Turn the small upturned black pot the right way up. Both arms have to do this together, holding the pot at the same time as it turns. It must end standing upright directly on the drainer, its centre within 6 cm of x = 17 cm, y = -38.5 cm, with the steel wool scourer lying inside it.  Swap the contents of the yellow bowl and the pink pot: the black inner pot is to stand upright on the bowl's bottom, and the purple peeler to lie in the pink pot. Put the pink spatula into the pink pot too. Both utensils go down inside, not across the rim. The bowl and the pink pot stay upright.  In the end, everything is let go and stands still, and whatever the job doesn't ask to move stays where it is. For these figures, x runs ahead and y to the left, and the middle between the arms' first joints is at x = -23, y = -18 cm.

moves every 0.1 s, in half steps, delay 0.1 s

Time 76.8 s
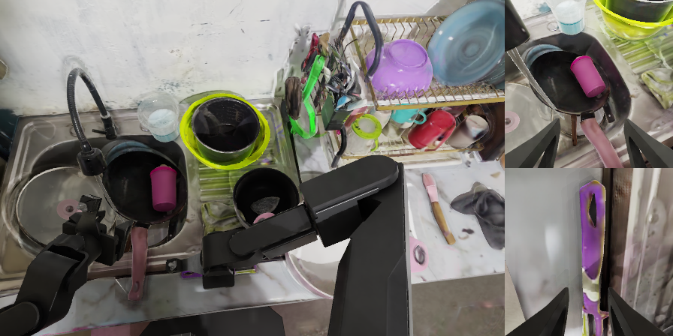C563 R497699276497600497490503599035e566622305 L444667299522565573596501471060e368650231

R498496498
R498496498
R498496498
R499496496
R499498496
R501498496
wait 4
R503508505
R507516507500502500500
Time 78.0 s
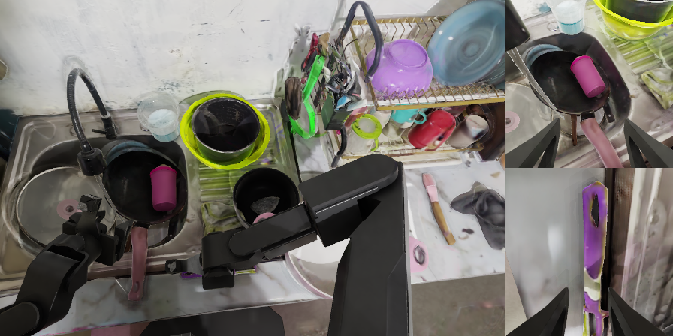C563 R497699276497600496489503599035e566622305 L444667299522565573596501471060e368650231

R510524512
R512528514
R512530516503506496500
R512530514503508496500
R513528508501508496500
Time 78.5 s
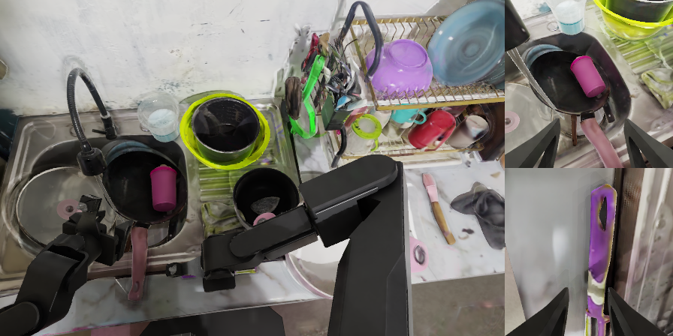C563 R497700275495600496486503599035e565622305 L444667299522565573596501471060e368650231

R514526502499508496500
R514524500501506496496
R515522496501506496500e514528488
R514520490499506496495e514528488
R512518488496506497500
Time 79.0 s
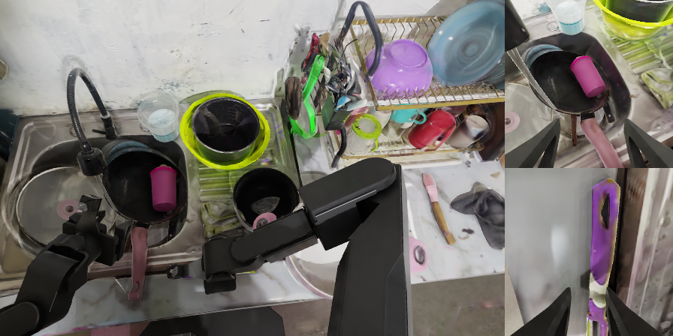C563 R497701275496600498487502599031e566624305 L444667299522565573596501471060e368650231

R514524488
R516530490
R515530492496504497500
R515530492497506495500
R515530492497506495500
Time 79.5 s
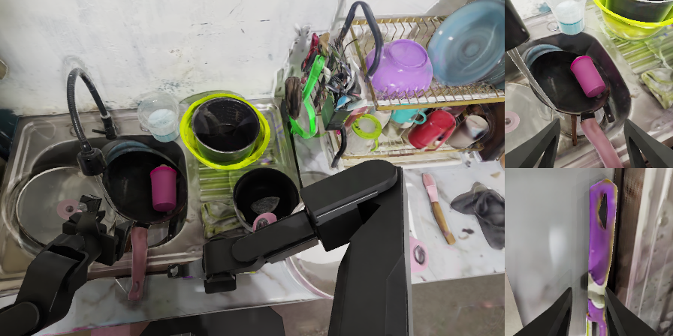C563 R497701275495600499488501599029e566624304 L444667299522565573596501471060e368650231

R516530490495504495500
R516530490495504495500
R515530492495506495500
R516530490495506495500
R516530490497506495500
R516528490497506495500
R509510493495504495500
R502490500495504495500
R500488502501504496500
R495490507506502501500
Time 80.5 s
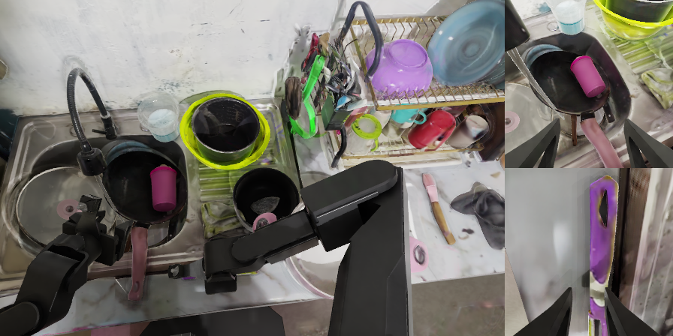C563 R498701274498600497490503599029e567624304 L444667299522565573596501471060e368650231

R491490505505500505500
R493494505
R495496509502500502509
R496496516502500502509
R497500522502502502514
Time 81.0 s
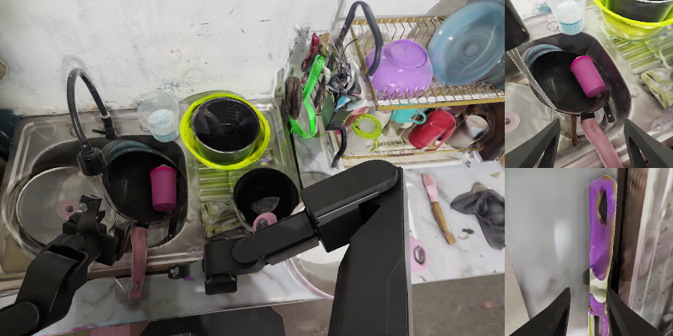C563 R498700274498600498489502599035e567624304 L444667299522565573596501471060e368650231

R499504524502504500509
R500512526504506499505e500496502
R500518526504506501500
R505520525504506499500
R509526523503508494500
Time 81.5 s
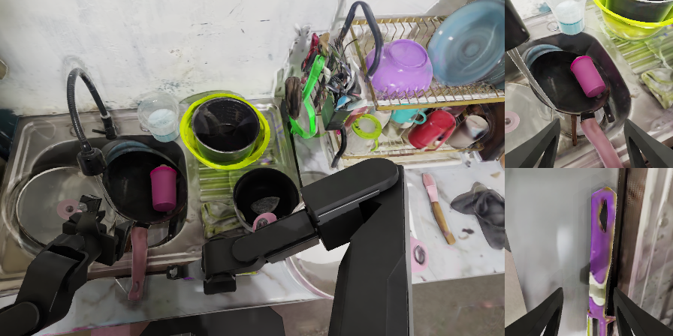C563 R497700274495600497487502599045e566623304 L444667299522565573596501471060e368650231

R507530521503506496500
R507530523505508497500
R509528525505508495500
R509528523503508494500
R509526523503508494500
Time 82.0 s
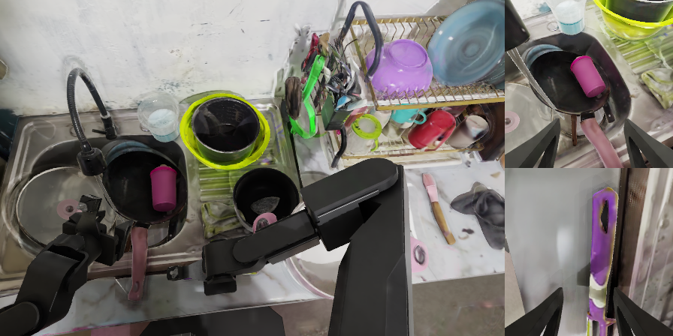C563 R497700274494600498486501599045e566623304 L444667299522565573596501471060e368650231

R509526523503508494500
R509526523503508494500
R508520515501506494500
R505512507
R501506504
hold
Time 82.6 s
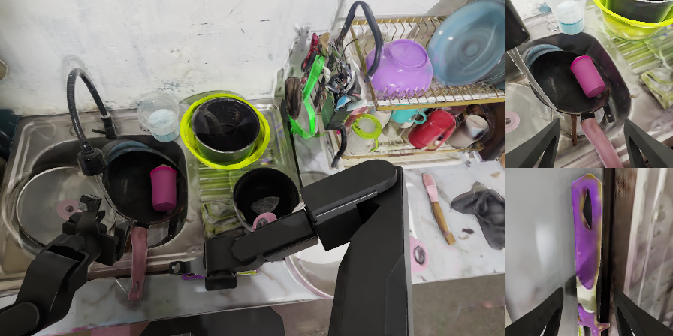C563 R498703277496600499490500599045e566624304 L444667299522565573596501471060e368650231

hold
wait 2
R500500498500500500493
R499502494500500502493
R499502494500500500487
R501500494500500500491
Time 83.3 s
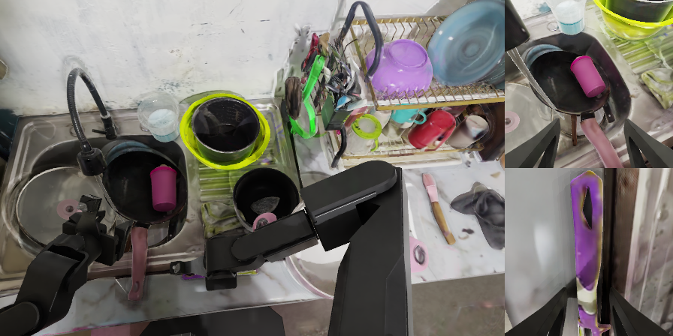C563 R498704276497600499490501600036e566625304 L444667299522565573596501471060e368650231

R499498496500498502488
R499498496500498502492
R500498498500500500490
R500498498500500500494
R499498496
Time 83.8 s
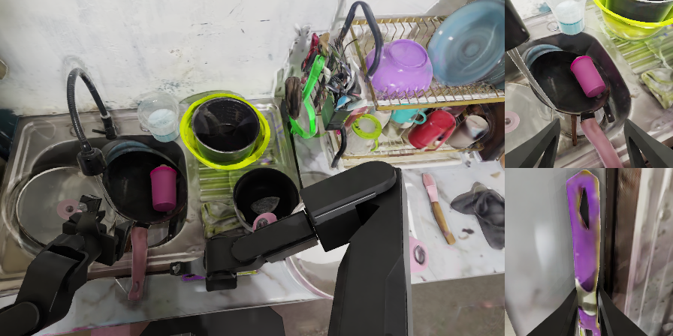C563 R498704276497600499490501600018e566625304 L444667299522565573596501471060e368650231

R499498496
R499498496
R499498496500498502492
R499498496500498502492
R501498496500500500493
R501498496
R501498496
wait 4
R504462499
R506424499
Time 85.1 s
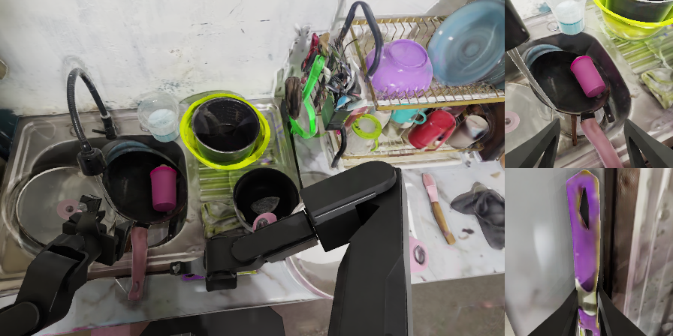C563 R499704276498600499491501600017e567624304 L444667299522565573596501471060e368650231

R506386503501496506490
R503364519505496511490
R516364518505496511490
R522368515505494511490e554382491
R549388523505494511490e579378469
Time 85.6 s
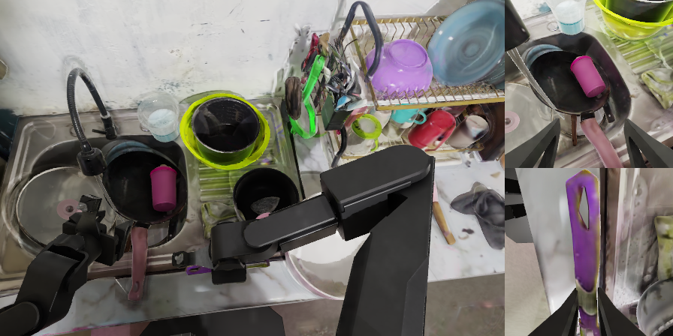C563 R504682277499600496491504599017e575610303 L444667299522565573596501471060e368650231

R572406534509492509490
R585448526
R571470524
R566482521
R543486524506502503490
